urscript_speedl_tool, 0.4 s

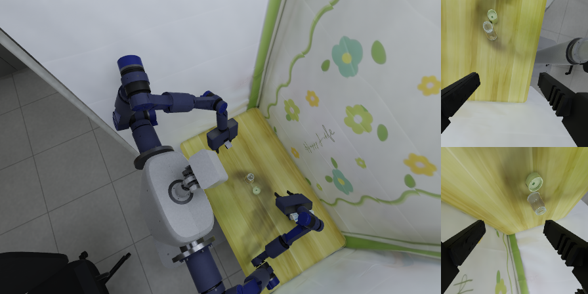R 326 1235 165, -27 79 56, -96 -21 -17, 65. L 14 1082 371, 3 97 -26, -79 -13 -59, 66. Camera 1429, 0 95 33, 100 0 0

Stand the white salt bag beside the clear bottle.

speedl(in_tool([0.125, -0.153, -0.125, 0.51, -0.03, 1.52]), a=5) # right
rq_move(50) # right
speedl(in_tool([0.000, 0.000, 0.000, 0.00, 0.00, 0.00]), a=5) # left
rq_move(53) # left
